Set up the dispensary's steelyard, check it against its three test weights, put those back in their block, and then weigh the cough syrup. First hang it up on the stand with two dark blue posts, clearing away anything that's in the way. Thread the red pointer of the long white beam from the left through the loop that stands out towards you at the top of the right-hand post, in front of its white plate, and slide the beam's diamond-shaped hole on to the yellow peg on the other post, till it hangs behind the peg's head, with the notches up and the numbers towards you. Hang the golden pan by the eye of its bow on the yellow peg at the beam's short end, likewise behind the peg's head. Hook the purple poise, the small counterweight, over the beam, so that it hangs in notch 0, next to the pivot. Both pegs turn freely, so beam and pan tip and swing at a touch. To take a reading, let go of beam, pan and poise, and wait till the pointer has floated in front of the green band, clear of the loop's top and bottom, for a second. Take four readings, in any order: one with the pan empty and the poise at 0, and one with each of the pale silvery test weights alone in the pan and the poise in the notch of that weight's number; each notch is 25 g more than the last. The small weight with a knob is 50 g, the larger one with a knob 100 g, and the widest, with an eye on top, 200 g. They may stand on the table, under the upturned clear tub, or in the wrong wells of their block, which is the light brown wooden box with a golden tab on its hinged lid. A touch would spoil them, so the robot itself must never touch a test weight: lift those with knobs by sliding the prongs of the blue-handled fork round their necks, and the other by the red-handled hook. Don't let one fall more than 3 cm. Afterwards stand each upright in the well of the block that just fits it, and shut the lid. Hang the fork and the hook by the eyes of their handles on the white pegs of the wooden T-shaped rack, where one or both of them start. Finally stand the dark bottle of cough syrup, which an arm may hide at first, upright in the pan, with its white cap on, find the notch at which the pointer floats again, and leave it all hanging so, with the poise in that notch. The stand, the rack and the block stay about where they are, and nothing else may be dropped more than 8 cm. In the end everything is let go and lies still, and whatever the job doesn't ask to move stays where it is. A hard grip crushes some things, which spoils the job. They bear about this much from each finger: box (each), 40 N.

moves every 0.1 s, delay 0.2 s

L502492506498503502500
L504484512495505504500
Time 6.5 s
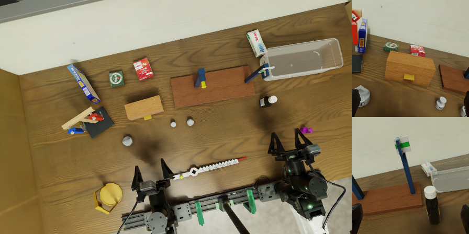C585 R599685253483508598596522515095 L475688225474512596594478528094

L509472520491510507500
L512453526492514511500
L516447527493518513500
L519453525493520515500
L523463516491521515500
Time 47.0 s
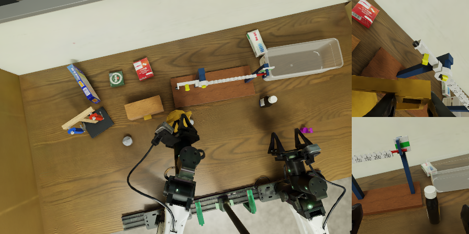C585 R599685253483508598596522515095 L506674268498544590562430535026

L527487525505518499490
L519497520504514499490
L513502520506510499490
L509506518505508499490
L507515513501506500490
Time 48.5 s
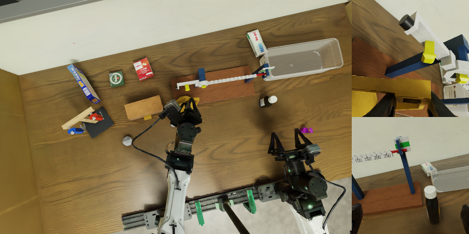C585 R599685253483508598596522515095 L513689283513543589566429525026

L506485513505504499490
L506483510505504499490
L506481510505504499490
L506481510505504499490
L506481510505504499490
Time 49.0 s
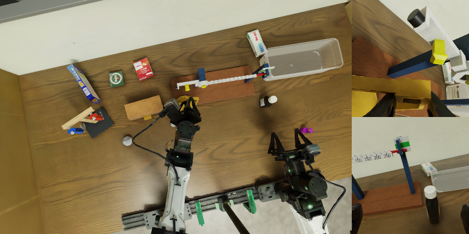C585 R599685253483508598596522515095 L512691284514544589566429525026

L506480510505504499490
L505483508504504499490
L504489505503503499490
L502496502
hold
hold
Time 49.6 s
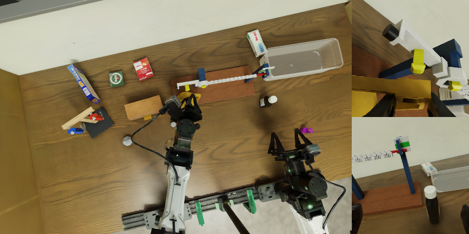C585 R599685253483508598596522515095 L514686286517540590566428519026

hold
hold
L499498501
L499497501
L499497501
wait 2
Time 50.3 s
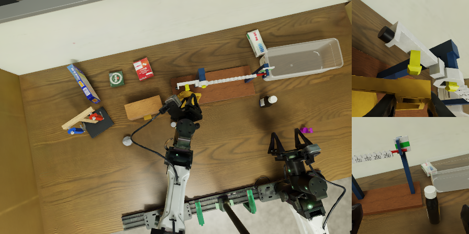C585 R599685253483508598596522515095 L514686287518539590566427518026

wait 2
L499501502
L499501506500499500490
L499501505
L499503506
L498502507
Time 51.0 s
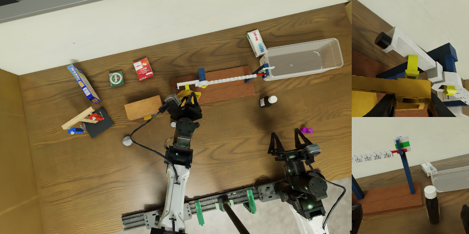C585 R599685253483508598596522515095 L514685288518539590566427519026

L498501506
L498501506
L499501507500499500490
L499501507
L499501504
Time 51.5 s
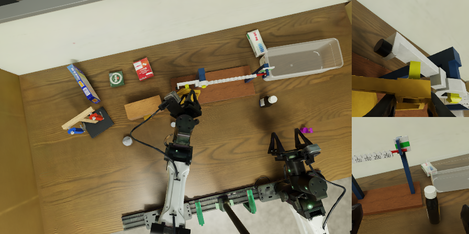C585 R599685253483508598596522515095 L513686291517539591566427519026

L499501501
hold
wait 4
L499501503
L499501506
L498501506500499500490
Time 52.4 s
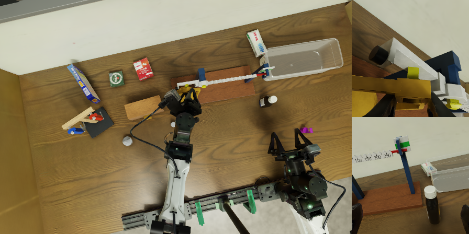C585 R599685253483508598596522515095 L513686292517539591566427519026

L498501506
L498501506
L499501505
L499501503
hold
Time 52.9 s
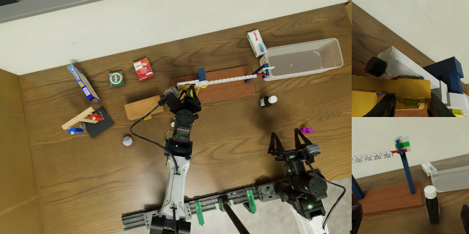C585 R599685253483508598596522515095 L513686294516539591566427519026

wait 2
L500503501
L500506501500501500490
L500508501500502501490
L500508500
L500507499
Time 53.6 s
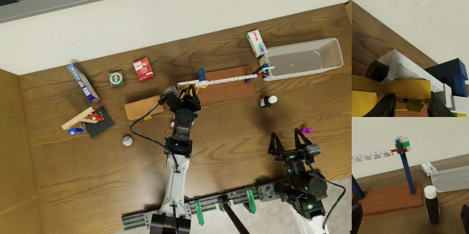C585 R599685253483508598596522515095 L512687295516539591566427520026

L500507498
L500506498
L500506498
L500506498
L500506498
L500506498
L500506498
L500506498
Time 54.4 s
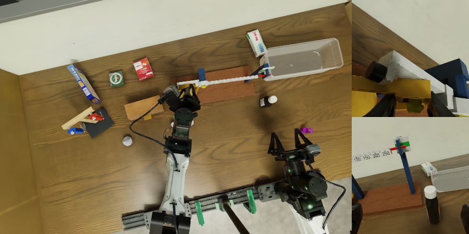C585 R599685253483508598596522515095 L512687296517539591567428518026

L500506498
L500505498
L500505498
L500504498
L500504498
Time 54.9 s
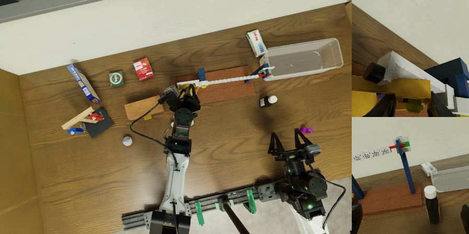C585 R599685253483508598596522515095 L513688296517538591567428518026

L500502498
L500502498
L500502498
L500502498
L500502498
L500502498
L500501498
L500502498
L500501498
L500501498
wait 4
L500501500499500500520
L500501500499500500520
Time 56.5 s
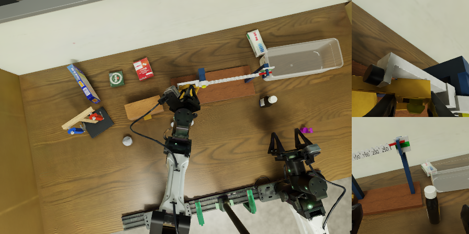C585 R599685253483508598596522515095 L513688295517538591567428518026

L500500500500500500517
L501491505503500499500
L501491505503500499500
L501491504503500499500
L503493503502501499500
L505496501
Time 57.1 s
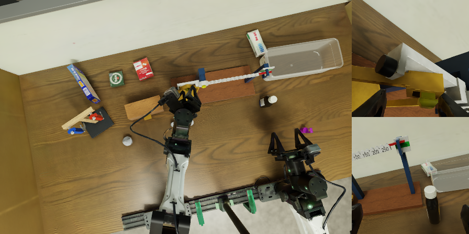C585 R599685253483508598596522515095 L512690294517541590567428520045

L507498499501502500500
L506498499
L504499499
L503500499
L504500499
